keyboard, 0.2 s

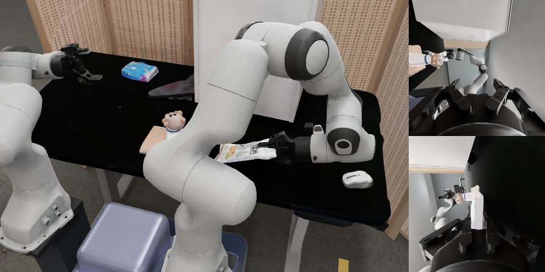R 193 854 900, -91 30 28, 27 95 -13, 25. L -357 636 1069, 90 -24 -36, -22 -97 9, 85. Camera 936, 0 66 75, 100 0 0

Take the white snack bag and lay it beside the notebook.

-
